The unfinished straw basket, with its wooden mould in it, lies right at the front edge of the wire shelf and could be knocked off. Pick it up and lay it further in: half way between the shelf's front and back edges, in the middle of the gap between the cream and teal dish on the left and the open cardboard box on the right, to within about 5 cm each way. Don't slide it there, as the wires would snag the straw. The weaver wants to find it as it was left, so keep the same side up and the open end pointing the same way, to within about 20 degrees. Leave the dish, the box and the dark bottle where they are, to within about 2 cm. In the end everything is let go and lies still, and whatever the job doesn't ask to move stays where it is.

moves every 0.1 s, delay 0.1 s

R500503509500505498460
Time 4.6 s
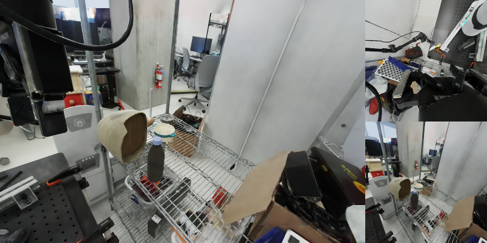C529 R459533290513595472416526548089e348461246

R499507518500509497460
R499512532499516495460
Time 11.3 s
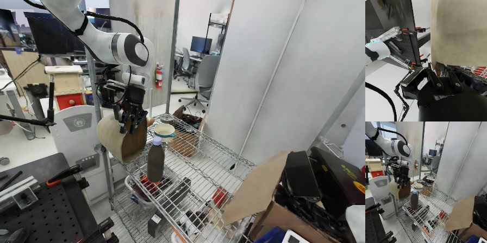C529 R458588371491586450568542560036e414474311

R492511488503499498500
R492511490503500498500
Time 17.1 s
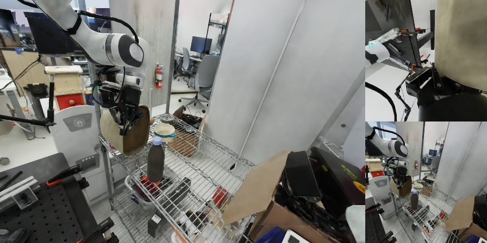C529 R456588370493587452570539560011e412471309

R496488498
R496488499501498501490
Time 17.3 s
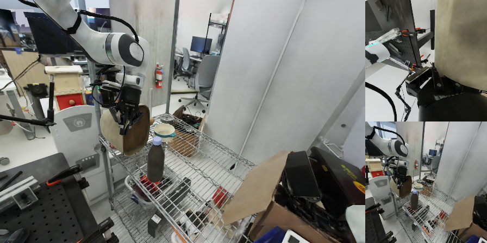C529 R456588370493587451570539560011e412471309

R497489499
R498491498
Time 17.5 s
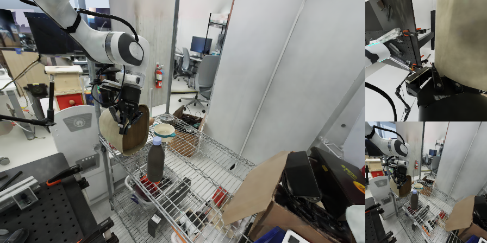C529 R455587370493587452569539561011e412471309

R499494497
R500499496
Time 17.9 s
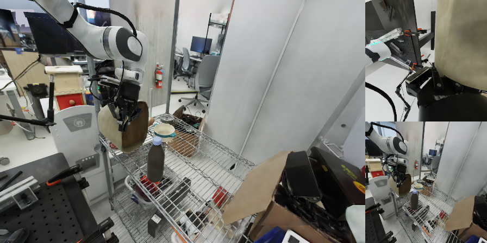C529 R455584371493588452569539562011e410469308

R500503499
R501502501
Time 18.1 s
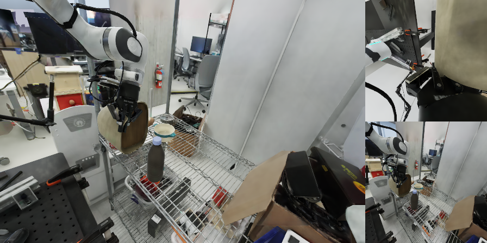C529 R455584370493587452569539561011e410469308

R501501502
R501501503
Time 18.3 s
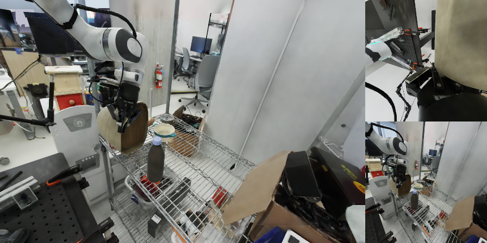C529 R455585369493587451569540561011e410469308

R501501503
R501501502
hold
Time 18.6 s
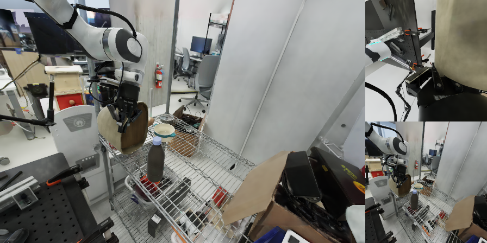C529 R455585370493587452569539561011e410469308

hold
hold
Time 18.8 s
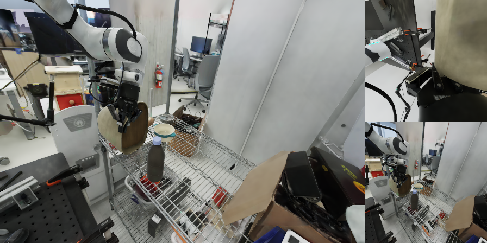C529 R455585370493588452569539562011e410469308

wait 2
R506491505
R513482510499500500490
R526468521
R537456530
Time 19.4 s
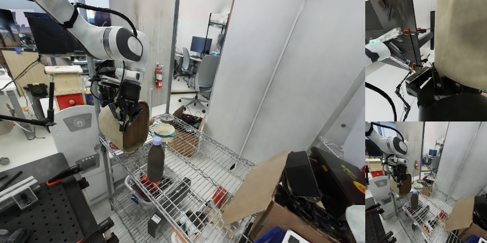C529 R456583371494588453569538562011e410469308

R543460534499500500490
R545471535
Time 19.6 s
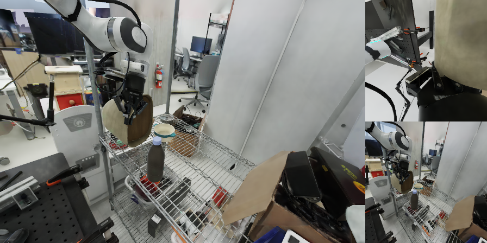C529 R461575374495588454569537562010e410470309

R544483533499500500490
R547496528
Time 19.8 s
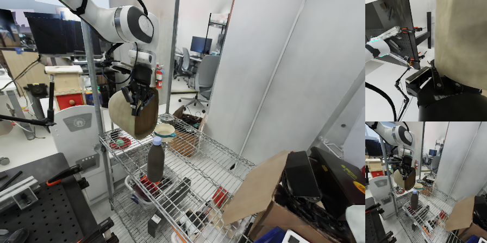C529 R467569379495589455569535563010e412472311

R551503525497499499490
R555507522497499499490
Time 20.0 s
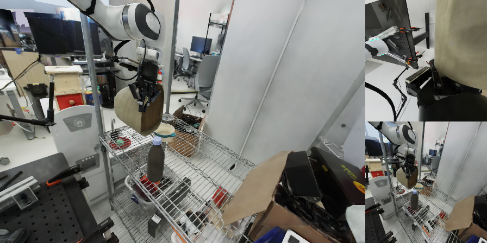C529 R472567383495590456569534563010e415476314

R542508516497500499490
R542508508
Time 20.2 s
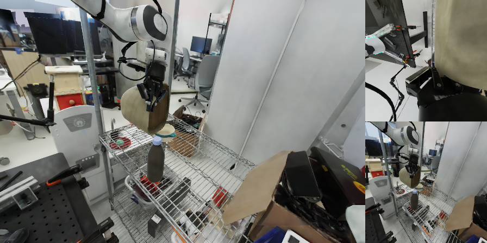C529 R479568385496590457569534564010e418481317

R545507501498500499490
R551505496499500498490
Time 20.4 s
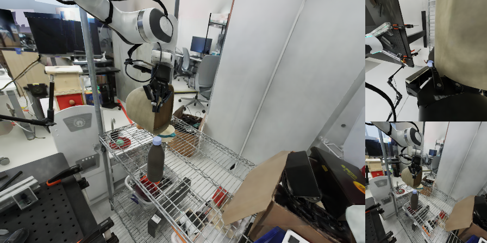C529 R484569387496590457569533564010e420485319

R553505488
R553506482499501498490
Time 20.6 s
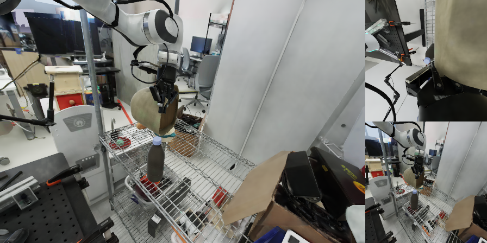C529 R490569386498591458569532565010e422488320

R552507477
R539507481
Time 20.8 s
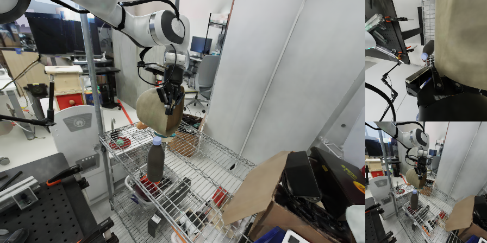C529 R497568383498591458570531565010e424490320

R538507480499500499490
R538507478
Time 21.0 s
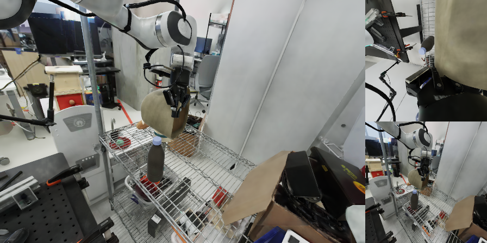C529 R503569380498591458570531564010e426491319

R543507474
R537508478
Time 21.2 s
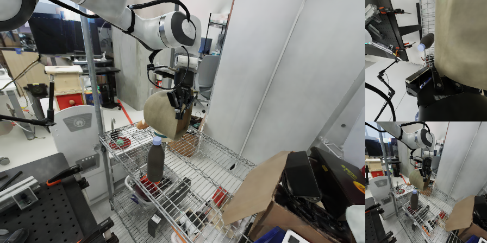C529 R507568377499591459570530565010e428492318

R538513476
R538517475
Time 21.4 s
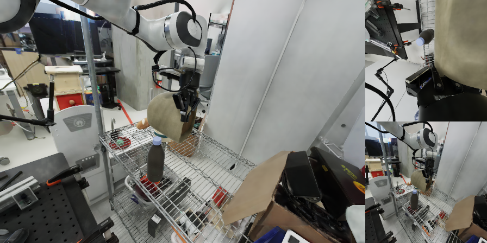C529 R512568373499591459570530565010e429493317

R541520472497499500490
R535518477
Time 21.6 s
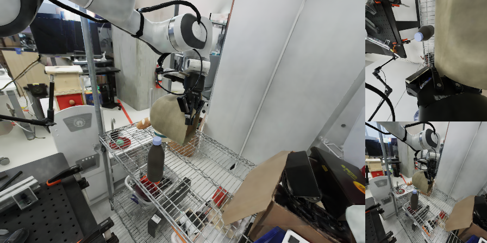C529 R516570370499591459570530565010e431494316

R534523477
R534528477
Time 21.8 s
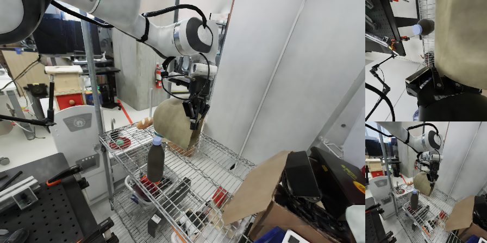C529 R521572366498591458569531565010e433496315

R536532474
R531527478
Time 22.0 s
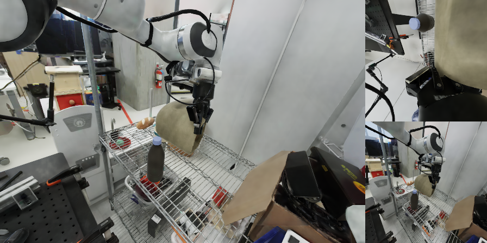C529 R524574363499591458569531565010e435497315

R530530477497500500490e518533500
R530532477
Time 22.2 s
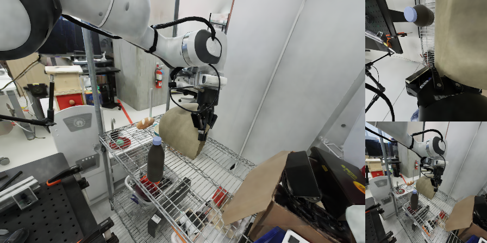C529 R528578359498591458569531565010e437500314

R531535476
R527532479
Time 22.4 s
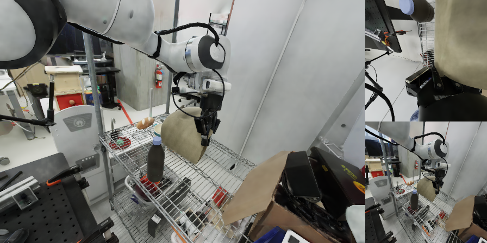C529 R531581356498590457569532565010e438502313

R525530480
R522527482e513530499
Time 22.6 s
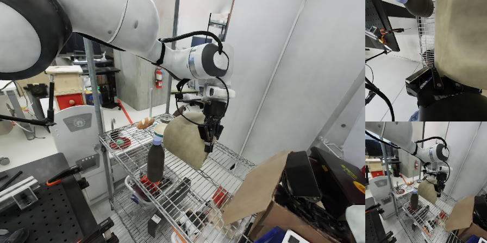C529 R534585353498590457569532565010e440505313

R520524484
R516521486
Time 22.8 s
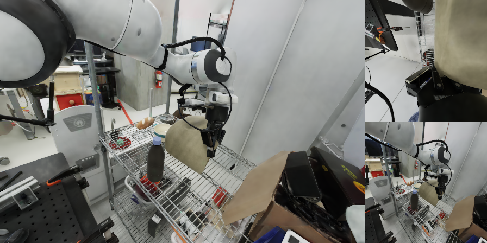C529 R537588351498590457569532565010e441507312

R513520489
R510520491
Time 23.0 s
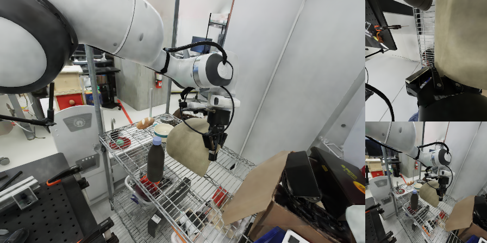C529 R538590350498590457569532565010e442508312

R509519493
R508519493e507525502
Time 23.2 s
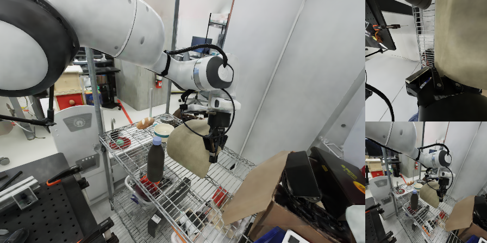C529 R539592350498590457569532565010e442509312

R508519493
R508519493e507524502
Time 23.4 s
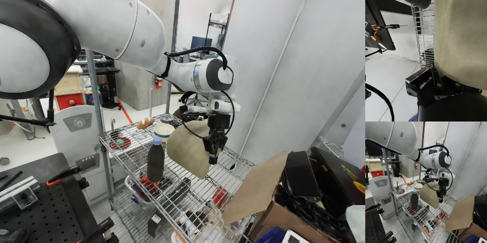C529 R539593350498590457569532565010e443510312

R507518493e506523502
R507515493e506522501
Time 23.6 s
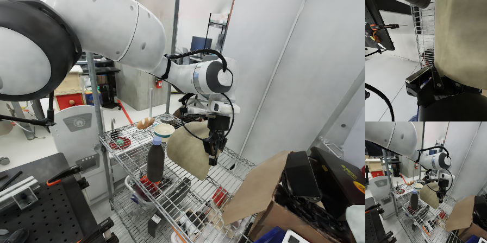C529 R539595349498590457569532565010e443510312

R506512494e506520501
R506510494e505519501
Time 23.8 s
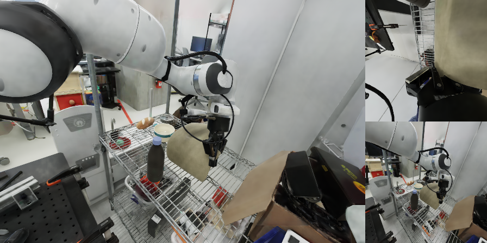C529 R539596349499590457569532565010e443511312

R506509494e505519501
R506509494e505519501
R506509494e505519501
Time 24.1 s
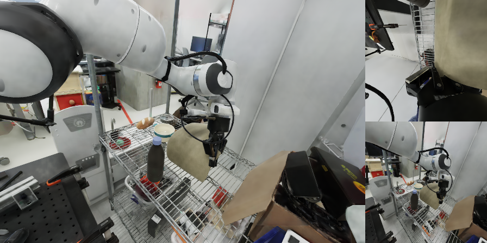C529 R540596349499590457569532565010e443511312

R505509495e505518501
R502507497e504515501
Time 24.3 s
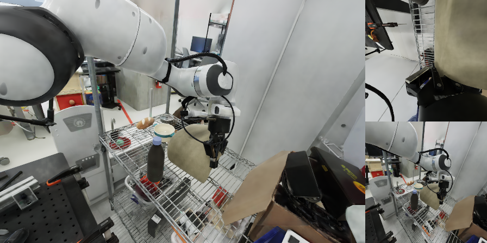C529 R541597348499590457569532565010e443512312

R500504498
R498503498e501509502
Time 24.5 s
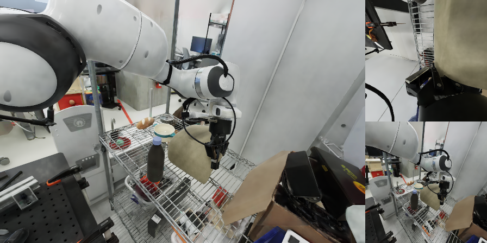C529 R542597348499590457569532565010e444513312

R497503498e501507502
R497503498
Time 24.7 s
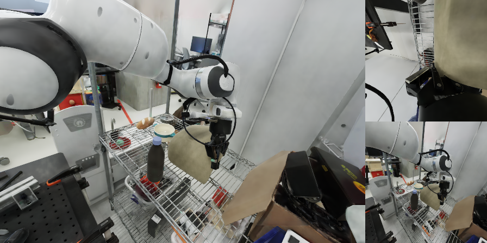C529 R542597348499590457569532565010e444514312

R497503498e500505502
R497503498e500505502
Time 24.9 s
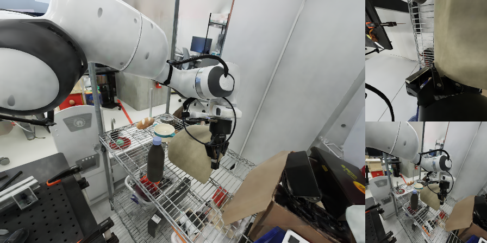C529 R542597348499590457569532565010e444514312

R497503498e500505502
R497503498e500505502
R497503498e500505502
R502501500500500500530e501505501
R506499502501500499530e501504500
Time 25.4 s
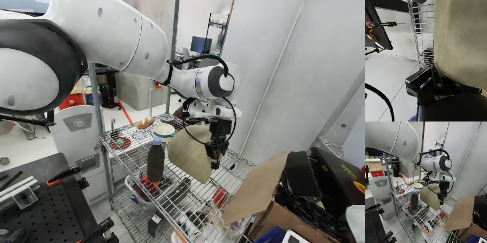C529 R542597348499590457569532565011e444514312

R511497505503500497529
R515494508505500495520
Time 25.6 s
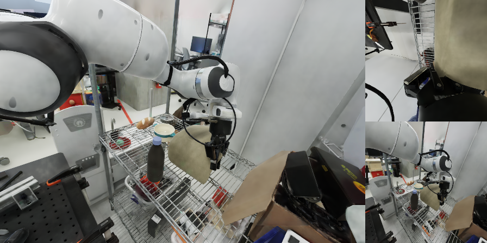C529 R542598348499590456569532564025e444515312

R517490507505500495511
R519485504506500495500
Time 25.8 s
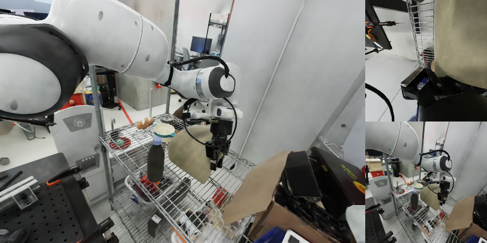C529 R543598348500590457570531565040e444515312

R521478503506500494500
R521473503506500494500
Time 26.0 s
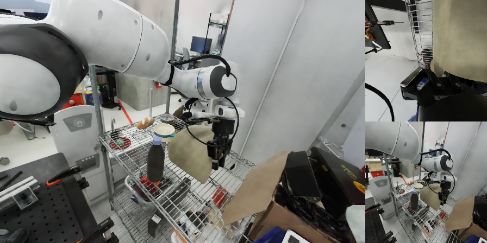C529 R545596348501591458570529565041e445515311

R518466506506499495500
R514460509506499495500
